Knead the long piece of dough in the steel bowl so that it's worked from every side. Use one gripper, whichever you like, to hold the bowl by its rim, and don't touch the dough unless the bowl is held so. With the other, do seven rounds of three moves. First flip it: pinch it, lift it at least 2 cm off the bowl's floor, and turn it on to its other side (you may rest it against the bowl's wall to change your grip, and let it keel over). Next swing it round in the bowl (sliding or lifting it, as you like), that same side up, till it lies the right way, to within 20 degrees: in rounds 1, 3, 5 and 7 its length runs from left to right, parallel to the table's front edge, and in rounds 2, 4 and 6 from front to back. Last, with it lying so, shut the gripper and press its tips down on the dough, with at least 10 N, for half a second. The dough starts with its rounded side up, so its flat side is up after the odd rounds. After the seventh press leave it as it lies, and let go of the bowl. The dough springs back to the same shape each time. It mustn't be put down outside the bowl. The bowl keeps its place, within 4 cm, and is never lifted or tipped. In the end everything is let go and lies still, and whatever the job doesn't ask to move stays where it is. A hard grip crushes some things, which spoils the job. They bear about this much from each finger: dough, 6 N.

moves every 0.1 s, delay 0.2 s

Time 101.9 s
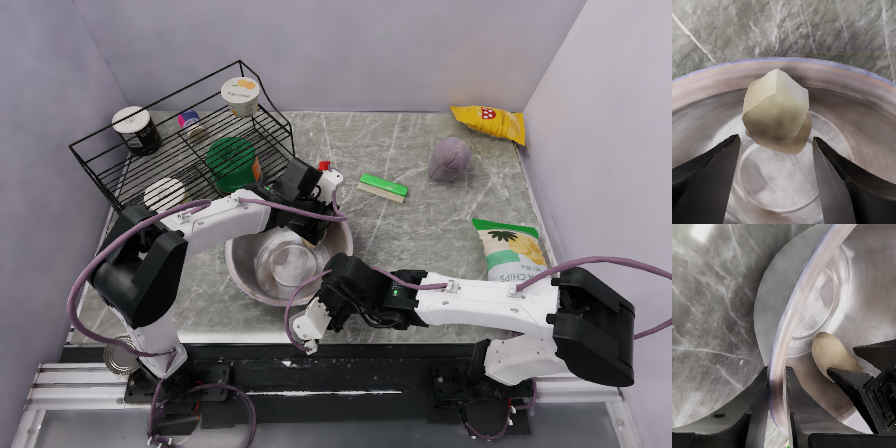C560 R494697322440576524447440560015 L487702363532586540579499439061

L494514488481502515500
L495513489484502513500
L495513490487502511500
L497512492490502509500
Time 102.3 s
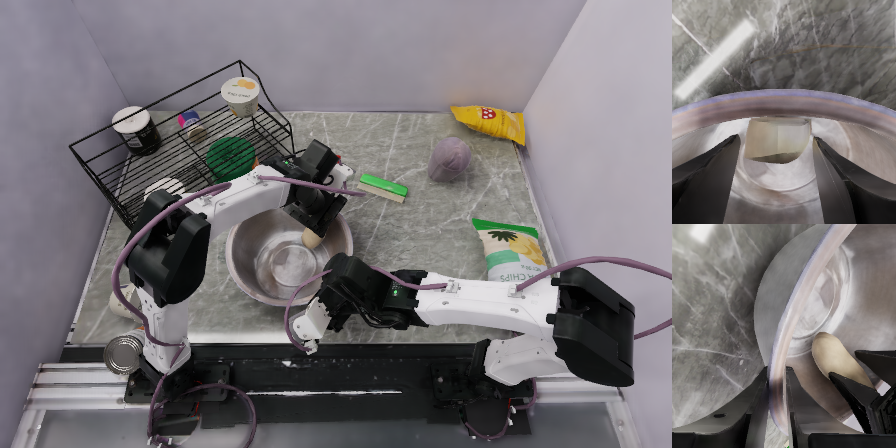C560 R494697322440576524447440560015 L488702364522594528579499439061

L497512492492502507500
L497512492493502506500
L497512492494502505500
L498512493495502504500
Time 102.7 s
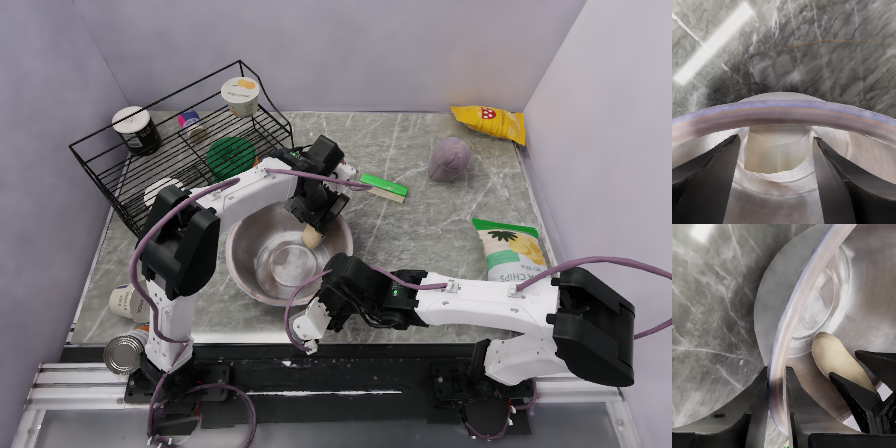C560 R494697322440576524447440560015 L488702364519595523579499439061

L499512494495501504495
L499512494495501504495
L499511495496501504495
L499507496497501502495
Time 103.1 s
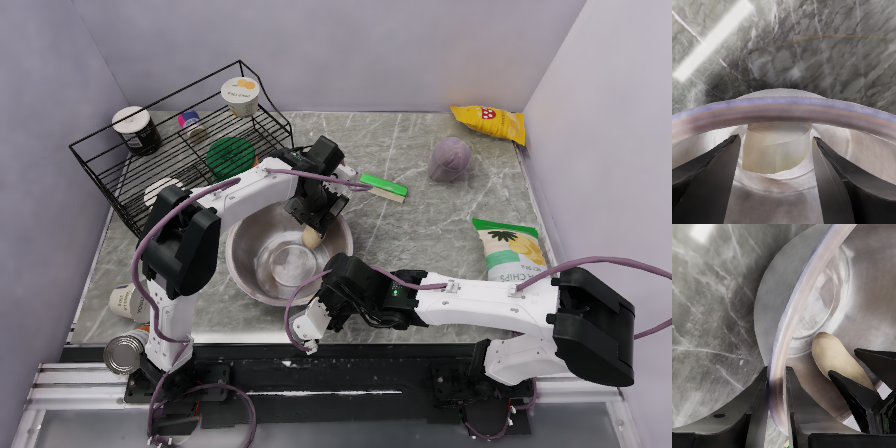C560 R494697322440576524447440560015 L487703363517596521579499439057

L499501498499501501495
L499498500500500500495
L500498501500500500495
L500499501500500500495
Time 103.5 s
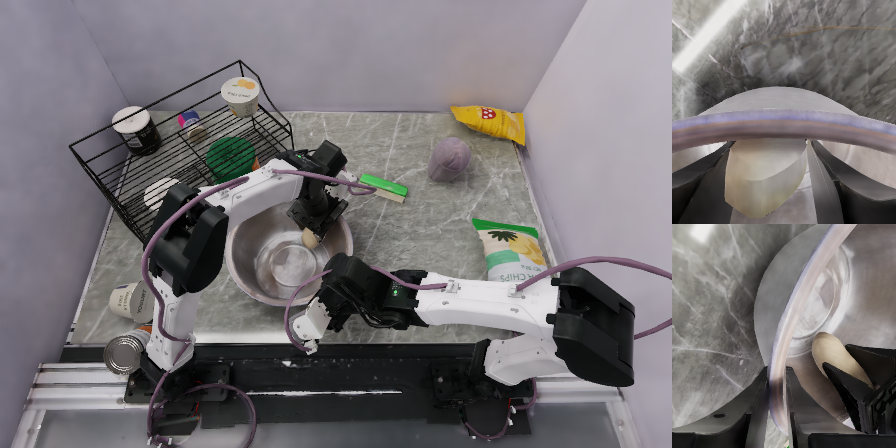C560 R494697322440576524447440560015 L487705362515597518579500439051

L500499501501500500495
L500500501501500499495
L500500502501500499495
L500500502501500499495
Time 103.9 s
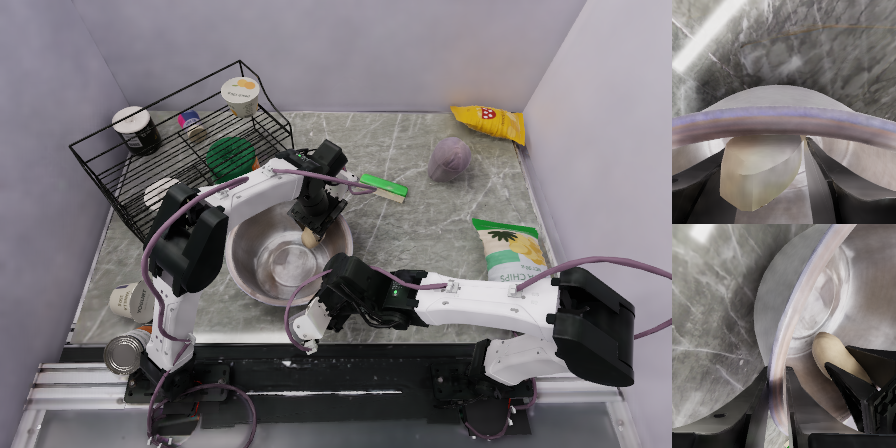C560 R494697322440576524447440560015 L487705361515597518579500438045

L500500501501500499495
L501500501501501499495
L501500501501501500495
L500500501501500500508
